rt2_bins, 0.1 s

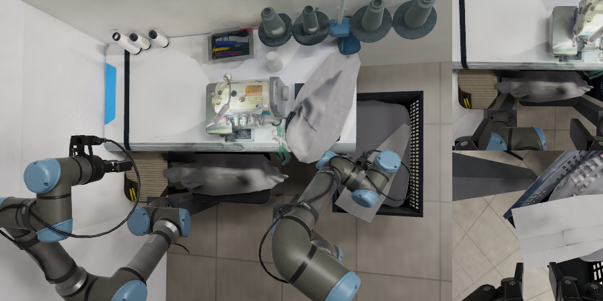R 141 -592 173, -40 15 -91, 66 -64 -39, 32. L 251 173 728, 10 0 -99, 0 -100 0, 87. Camera 270 -450 1655, 2 29 -96, 1 -96 -28

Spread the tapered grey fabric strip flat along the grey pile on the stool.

0 119 132 118 129 130 133 162 128 128 128 128 128 128 1
